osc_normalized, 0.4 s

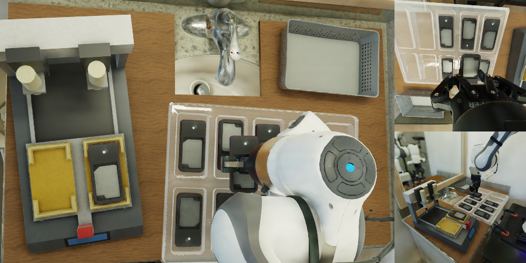R 443 -35 124, 0 -2 -100, -6 100 -2, 54. Camera 435 236 868, 8 -23 -97, 6 -97 23

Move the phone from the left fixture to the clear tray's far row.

[0.057, -0.350, -0.038, -0.007, 0.004, -0.035, 0.68]
